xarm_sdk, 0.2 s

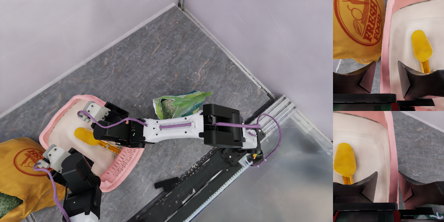R 428 65 100, 85 12 -51, 27 -94 22, 55. L 348 284 115, 73 40 -56, 34 -92 -21, 55. Camera 147 -2 801, 21 -16 -96, -62 -78 0
right.set_servo_cartesian([428.4, 65.4, 100.3, 156.2, -56.4, 36.1])
right.set_gripper_position(568)
left.set_servo_cartesian([347.9, 283.8, 114.9, -159.2, -53.5, 3.3])
left.set_gripper_position(568)

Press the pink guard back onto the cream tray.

right.set_servo_cartesian([433.4, 60.9, 116.0, 154.0, -58.2, 35.8])
right.set_gripper_position(576)
left.set_servo_cartesian([347.9, 283.6, 121.9, -159.8, -54.6, 4.2])
left.set_gripper_position(580)
